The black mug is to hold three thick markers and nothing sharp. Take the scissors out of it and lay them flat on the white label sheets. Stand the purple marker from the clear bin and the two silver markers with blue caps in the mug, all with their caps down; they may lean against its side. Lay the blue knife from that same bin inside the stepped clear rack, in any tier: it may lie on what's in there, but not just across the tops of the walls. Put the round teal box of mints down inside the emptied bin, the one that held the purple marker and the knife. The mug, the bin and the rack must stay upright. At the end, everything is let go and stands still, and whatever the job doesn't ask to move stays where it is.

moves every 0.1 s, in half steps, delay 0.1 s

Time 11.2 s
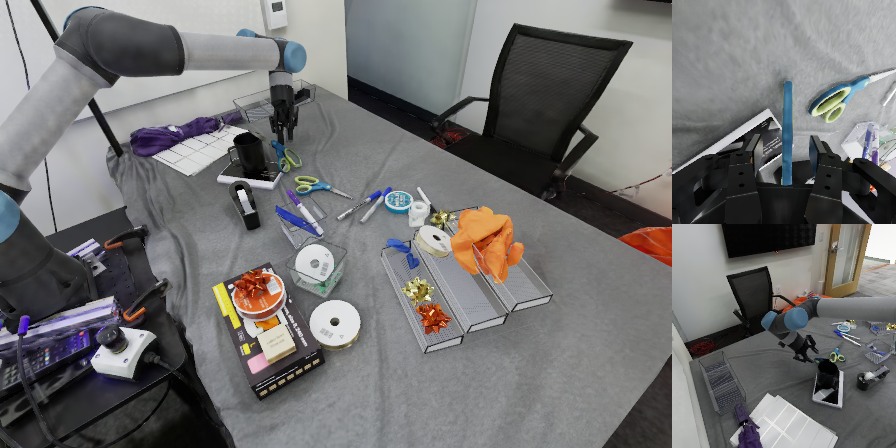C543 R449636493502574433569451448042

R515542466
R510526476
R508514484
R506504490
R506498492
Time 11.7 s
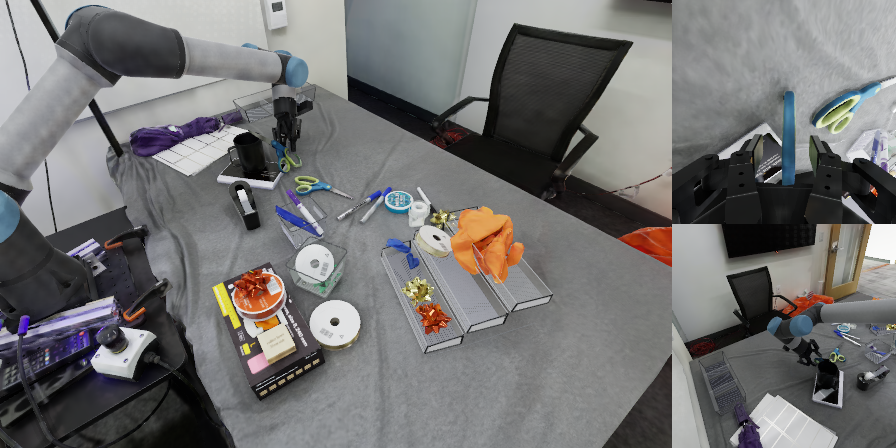C543 R451643489502574433569451448042

R504494494
R504494496
R502494498
R502496500
hold
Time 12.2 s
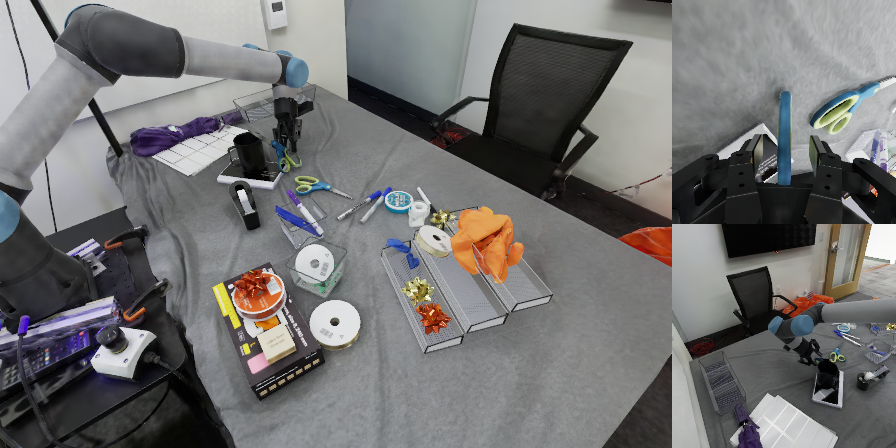C543 R451643488502574433569450447042

hold
hold
R500500500500500500460
R500500502500500500460
R500500502500500500460
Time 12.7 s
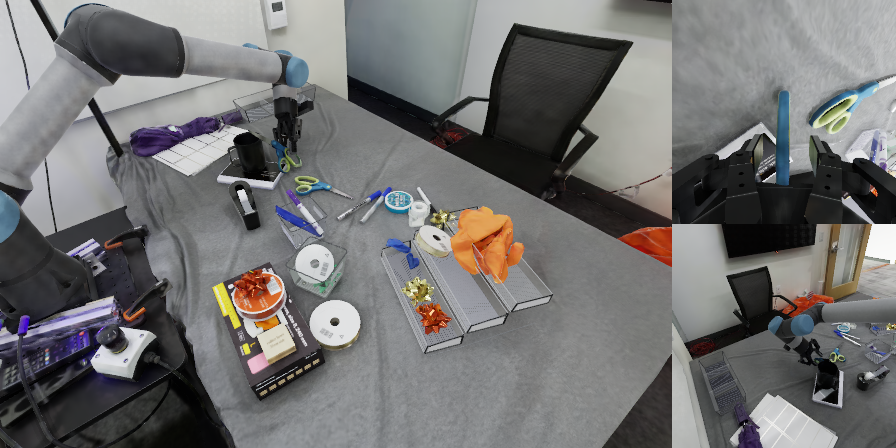C543 R452643488502574433569450447042

hold
R500500500500500500467
R498502500500500500481
R498502500500500500488
R498502500500500500488
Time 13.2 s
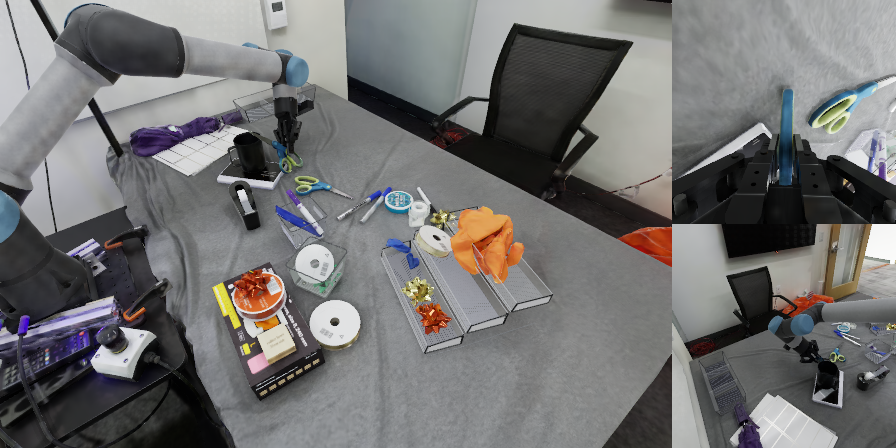C543 R452642488502574433569450447012

R502484500500500500488
R506466500
R510422502
R514382506
R504342512508498502490
R492312516514494506490
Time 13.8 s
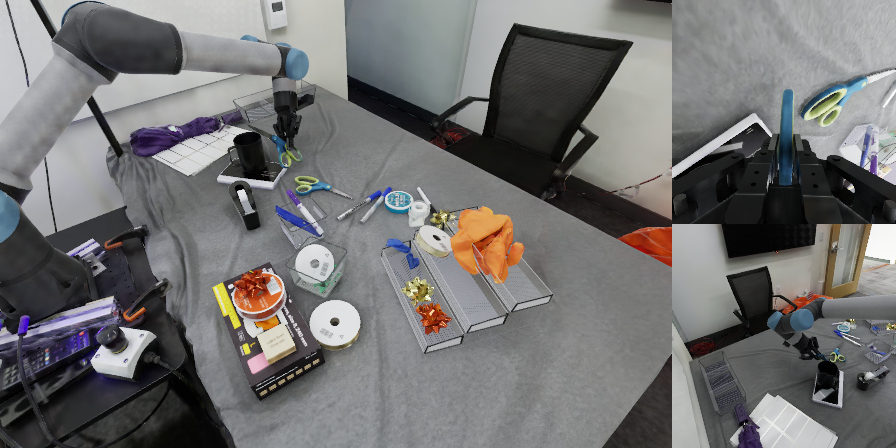C543 R452635488502574433569451447012

R457308527530486517490
R427310535544480525490
R383350550559472535490
R347390563571466541490
R319434572579460546490
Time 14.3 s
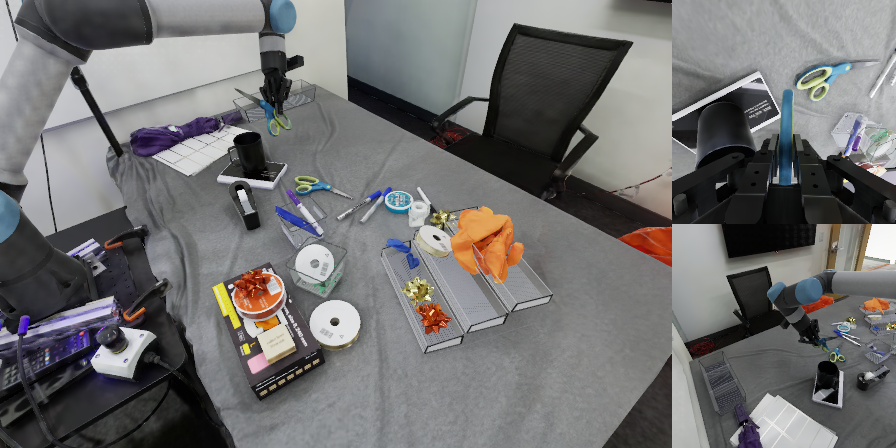C543 R445609492499584446577466446012

R300466580583458548490
R290488584585456550490
R284502586585456550490
R282508586585456550490
R282512586585458550490
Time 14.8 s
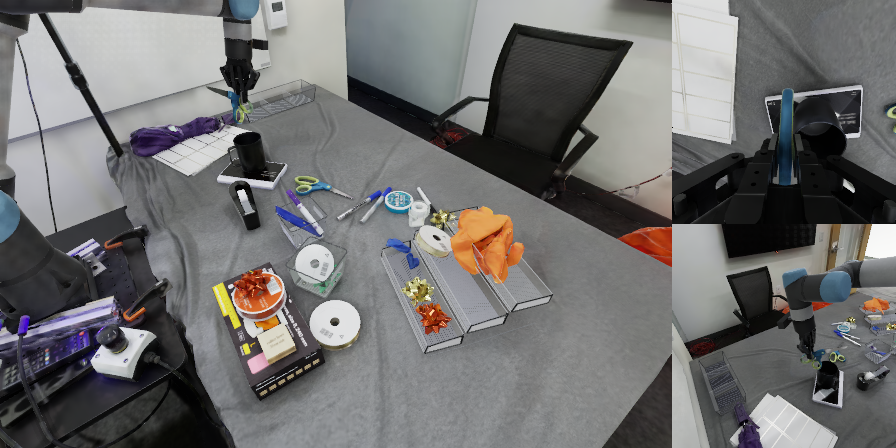C543 R417605504483597483590509458012

R286520582585458550490
R290528580587458550490
R302546574587458550490
R315562570587458550490
R335582561585458550490
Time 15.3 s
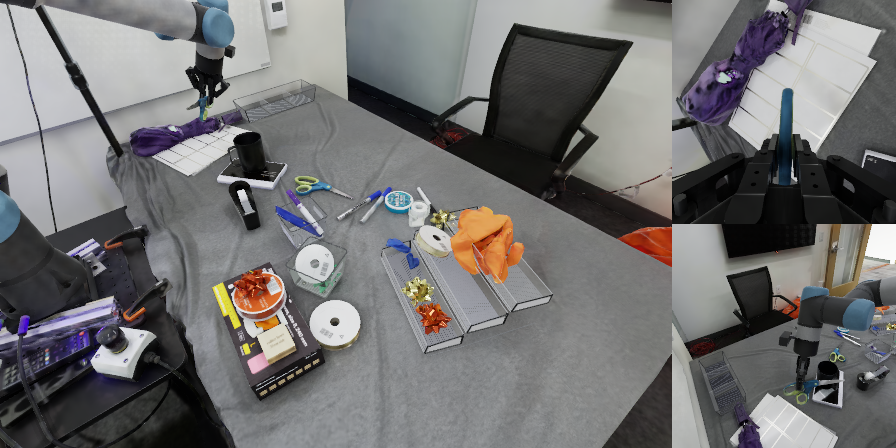C543 R386609517457589518589545490012

R353600553583458548490
R381608542573464543490
R403612532565468539490
R430596523551476531490
R450582515540482525490
